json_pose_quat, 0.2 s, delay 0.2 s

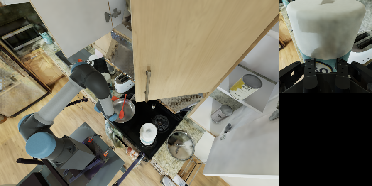R 574 290 352, 39 70 -59, 82 -56 -11, 37. Camera 228 -460 1444, 40 34 -85, 64 -76 0
{"arm": {"position": [0.574, 0.290, 0.352], "rotation": [0.255, -0.800, -0.395, -0.372], "gripper": 0.037}}

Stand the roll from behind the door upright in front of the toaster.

{"arm": {"position": [0.529, 0.315, 0.196], "rotation": [0.275, -0.733, -0.454, -0.425], "gripper": 0.000}}
